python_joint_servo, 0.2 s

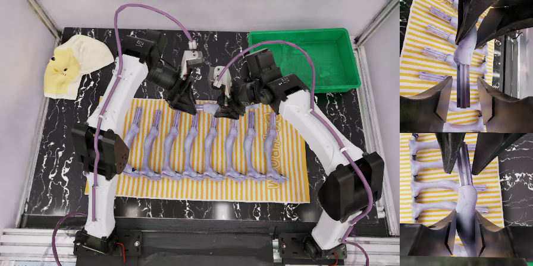R joints 24 114 98 -42 -47 -43, 378 -13 158, 2 81 -59, 99 -9 -10, 27. L joints -16 136 133 -86 61 49, 384 58 171, -23 -84 -49, -83 -9 55, 43. Camera 63 40 911, 31 0 -95, 1 -100 1
right.servo_j([0.427, 1.998, 1.706, -0.741, -0.812, -0.758])
right.gripper.move(0.027)
left.servo_j([-0.287, 2.377, 2.329, -1.503, 1.057, 0.858])
left.gripper.move(0.043)

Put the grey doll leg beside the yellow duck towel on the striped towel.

right.servo_j([0.427, 1.990, 1.700, -0.732, -0.815, -0.754])
right.gripper.move(0.000)
left.servo_j([-0.262, 2.387, 2.372, -1.536, 1.056, 0.873])
left.gripper.move(0.044)
